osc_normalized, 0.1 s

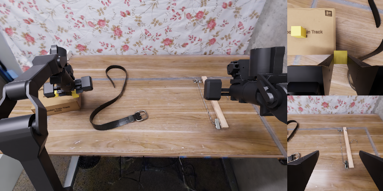R 342 -241 258, 77 0 -64, -1 -100 -2, 86. L 454 349 121, 36 9 -93, 24 -97 0, 22. Camera -45 27 636, 68 1 -73, 1 -100 -1

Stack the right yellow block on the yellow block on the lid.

[0.000, 0.000, 0.000, 0.000, 0.000, 0.000, -1.00, -0.015, 0.140, 0.014, 0.006, -0.010, 0.016, 0.65]
